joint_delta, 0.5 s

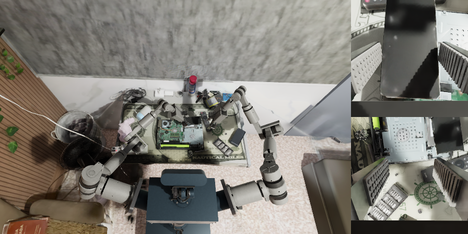R joints -41 68 81 -96 68 115 -33, 468 -192 189, 1 30 -95, 100 -9 -2, 54. L joints 17 108 -71 -42 -50 73 37, 558 -63 69, 7 -58 -81, -99 -13 1, 67. Camera -162 29 1341, 51 0 -86, 2 -100 1

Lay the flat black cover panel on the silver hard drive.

R500500500500500500500502 L510496539518467463512499
